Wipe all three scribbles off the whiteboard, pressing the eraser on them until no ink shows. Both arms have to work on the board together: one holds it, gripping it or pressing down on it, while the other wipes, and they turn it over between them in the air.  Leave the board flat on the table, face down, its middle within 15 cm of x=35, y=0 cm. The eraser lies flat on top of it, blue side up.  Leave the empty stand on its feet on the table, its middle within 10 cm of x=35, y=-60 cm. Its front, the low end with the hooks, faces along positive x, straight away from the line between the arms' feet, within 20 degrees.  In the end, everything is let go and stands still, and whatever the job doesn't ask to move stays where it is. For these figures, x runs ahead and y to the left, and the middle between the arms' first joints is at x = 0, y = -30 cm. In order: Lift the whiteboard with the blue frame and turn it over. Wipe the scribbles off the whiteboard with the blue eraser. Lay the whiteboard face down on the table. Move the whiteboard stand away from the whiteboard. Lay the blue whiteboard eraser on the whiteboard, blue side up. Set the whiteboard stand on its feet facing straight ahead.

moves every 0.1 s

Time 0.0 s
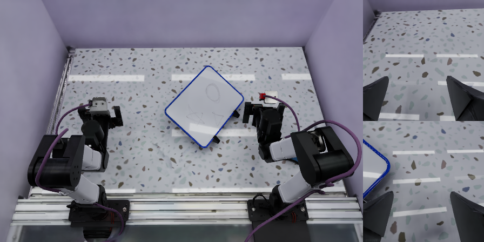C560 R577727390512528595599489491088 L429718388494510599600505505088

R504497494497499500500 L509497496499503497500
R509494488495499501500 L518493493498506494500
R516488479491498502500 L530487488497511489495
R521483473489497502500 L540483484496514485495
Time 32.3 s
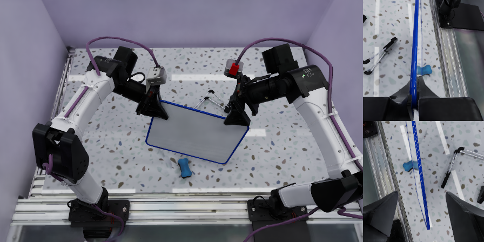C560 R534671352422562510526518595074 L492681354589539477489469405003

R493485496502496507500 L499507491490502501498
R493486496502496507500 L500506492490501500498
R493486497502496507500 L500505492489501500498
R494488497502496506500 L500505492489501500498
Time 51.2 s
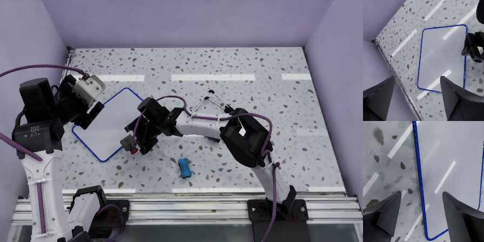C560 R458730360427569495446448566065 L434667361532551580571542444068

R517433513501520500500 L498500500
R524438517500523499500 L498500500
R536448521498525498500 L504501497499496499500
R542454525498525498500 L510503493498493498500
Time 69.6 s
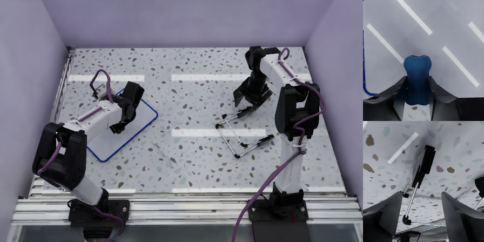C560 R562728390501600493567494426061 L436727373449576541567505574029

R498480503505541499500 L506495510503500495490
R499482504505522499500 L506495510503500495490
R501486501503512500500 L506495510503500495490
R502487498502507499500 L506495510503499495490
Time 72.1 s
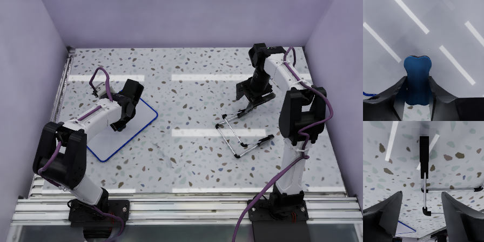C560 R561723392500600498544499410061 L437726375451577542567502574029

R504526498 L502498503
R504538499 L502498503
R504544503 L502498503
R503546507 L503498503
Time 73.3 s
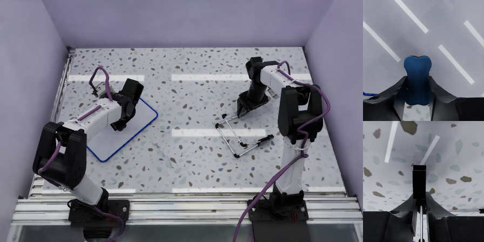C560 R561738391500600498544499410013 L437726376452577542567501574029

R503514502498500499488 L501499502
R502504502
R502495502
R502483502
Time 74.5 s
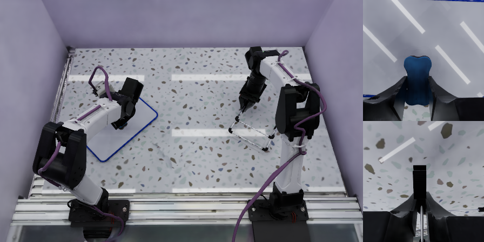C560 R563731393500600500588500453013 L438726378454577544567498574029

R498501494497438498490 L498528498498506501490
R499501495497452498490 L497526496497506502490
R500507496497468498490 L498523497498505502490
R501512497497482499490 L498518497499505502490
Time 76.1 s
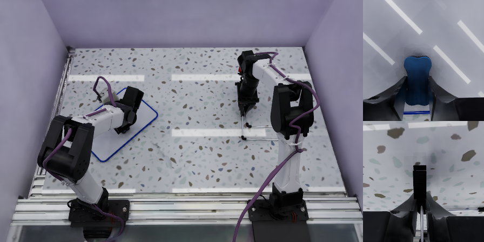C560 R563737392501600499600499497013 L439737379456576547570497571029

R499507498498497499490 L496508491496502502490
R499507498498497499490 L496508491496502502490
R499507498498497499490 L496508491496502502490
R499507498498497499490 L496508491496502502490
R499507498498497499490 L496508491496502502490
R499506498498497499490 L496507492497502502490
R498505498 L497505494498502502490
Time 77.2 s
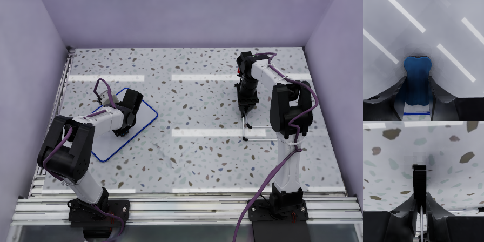C560 R563738391503600498600497500013 L438739377456577545571500570029

R496502499
R496502499
R496502499
R496502499
R496502499
R497502500
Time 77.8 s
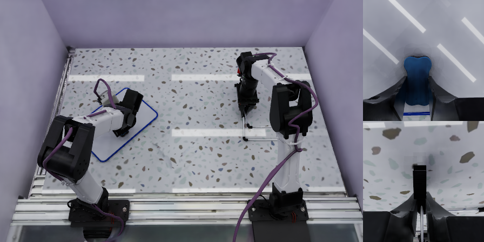C560 R563738391503600498600497500013 L438739377456577545572500570029

R497502500
R497501500
R497501501
R497501501500500502515 L500500500500500500514
R497501500500500502515 L500501500500500500512
R497501500500500502536 L500501500500500500533
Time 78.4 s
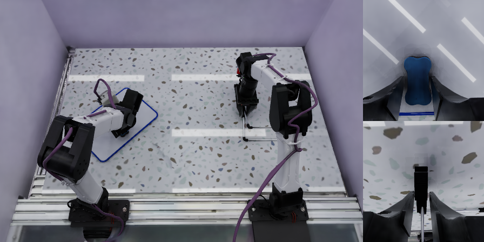C560 R563738391503600497600497501029 L438739377456577545572500570042

R498500501501501501523 L500501500500500500523
R498499501501501501516 L500501500500500500516
R499499501
R499499501
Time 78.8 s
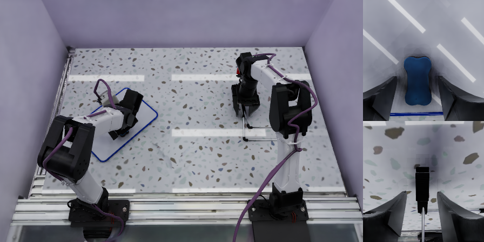C560 R563739391502600497600498501048 L438739377456577546572500570062

hold
hold
R499488501503501500513 L500489500500500500509
R499478502505501500513 L500477500500500500509
R499460502508501500523 L500458500500500500516
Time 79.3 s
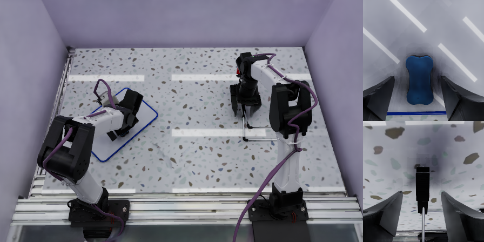C560 R563738391502600497600498501062 L437738376455578544572502570071

R499442502511501500514 L501438503501500500510
R499425502514501500523 L501425504502500499516
R499416504516501500514 L499425499500500500510
R501433504513501500510 L497450492497500501507
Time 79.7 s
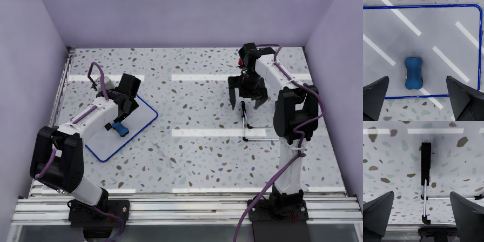C560 R561723392500600507600500502087 L439718380457576549572496570087

R503456500508502499500 L496474488495500502500
R504478496503502498500 L496491487495500502500
R504487496502502498500 L497494491496500501500
R504487498503502498500 L499493495
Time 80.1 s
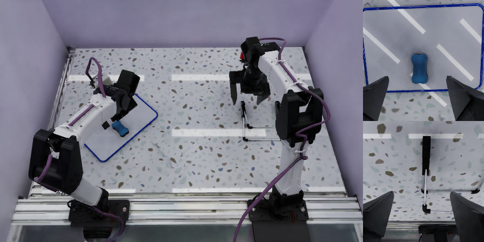C560 R561718392500600510600500502087 L438716377455577545572500570087

R503487499503502498500 L500492498
R503487499503502498500 L500492499
R503487499503502498500 L500492500
R503487499503502499500 L500492500
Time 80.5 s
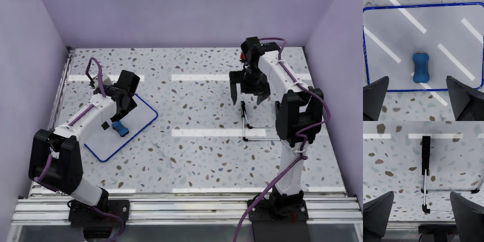C560 R562718392500600510600500502087 L437716377455577545572501570087

R503487499503502499500 L501491500
R503487500503502499500 L501492500
R502487500503502499500 L500491500
R502487500503502499500 L501491500
R502487500504502499500 L501491500
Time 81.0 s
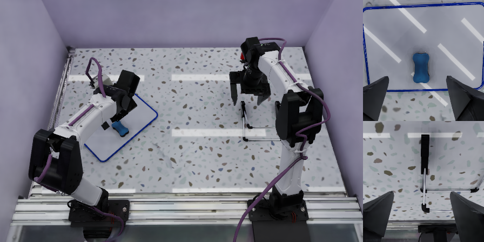C560 R562718392501600509600499502087 L437716377455578544572501570087

R502487501504502499500 L501491500
R502487501504502499500 L501491501
R501487501504502500500 L501491501
R501487501504502500500 L501492501
R501487501504502500500 L501492501
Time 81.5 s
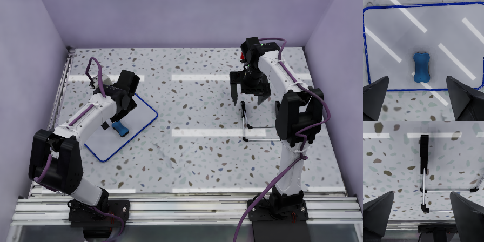C560 R562718392501600509600499502087 L437716377455578544572502570087

R501487501504502500500 L501492501
R501487501504502500500 L501492501
R501487501504502500500 L501492502
R501488501504502500500 L501492502
R501491501 L501493502
R501496500 L501494501
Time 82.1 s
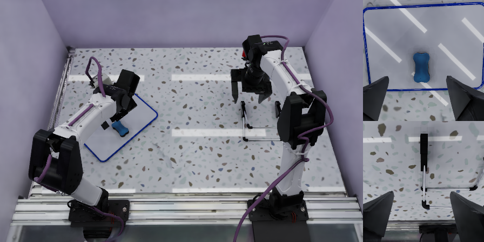C560 R562715392501599513600499500087 L437715377455578544572502570087

L501494501
L501494501
L501494501
L501494501
L501494501
L501494501
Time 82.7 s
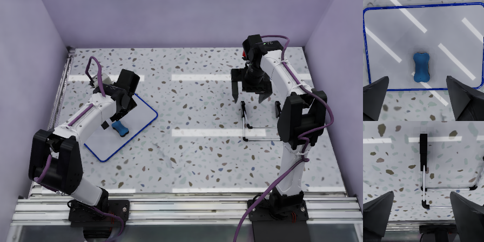C560 R562714392501599513600499500087 L437715377455578544572502570087

L501495501
L501497500
hold
hold
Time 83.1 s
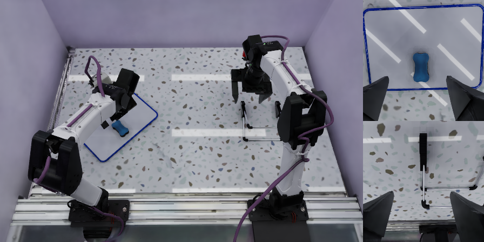C560 R562715392501599513600499500087 L437714377455577545572501570087

hold
hold
hold
hold
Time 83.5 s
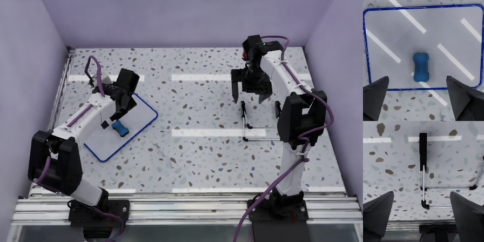C560 R562715391501599513600499500087 L437714377455577545572501570087

done
